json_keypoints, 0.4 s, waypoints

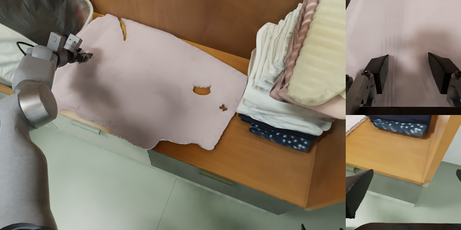R 307 -336 195, 80 20 -56, 27 -96 3, 98. L 688 641 28, 71 1 -70, -9 -99 -10, 50. Camera 117 15 989, 40 16 -90, 37 -93 0
{"right": {"points": [211.2, -360.1, 263.0, 291.4, -278.7, 193.4, 323.1, -392.8, 197.2]}, "left": {"points": [602.6, 640.6, 112.1, 685.2, 606.7, 24.6, 691.3, 676.1, 31.5]}}

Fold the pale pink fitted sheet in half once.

{"left": {"points": [603.5, 641.5, 114.5, 686.2, 607.8, 27.2, 692.5, 676.7, 34.2]}}
